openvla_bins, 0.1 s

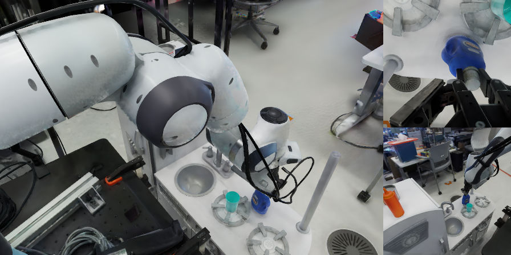R 242 199 975, 10 67 73, -71 -47 53, 25. Camera 913, 0 -75 -66

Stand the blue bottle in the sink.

122 115 118 128 127 127 1
